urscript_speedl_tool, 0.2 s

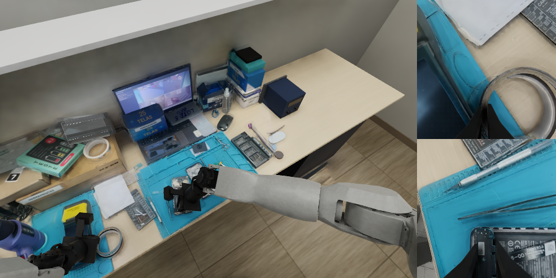R -110 792 252, -54 82 -20, -18 12 98, 17. L -385 763 135, -1 88 47, 100 5 -8, 6. Base. Camera 816, 0 81 59, 100 0 0

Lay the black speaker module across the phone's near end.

speedl(in_tool([-0.003, 0.006, 0.002, -0.02, 0.00, 0.02]), a=5) # right
rq_move(246) # right
speedl(in_tool([-0.013, 0.001, 0.020, -0.05, -0.02, 0.06]), a=5) # left
rq_move(255) # left
set_base([0.000, 0.000, 0.00])
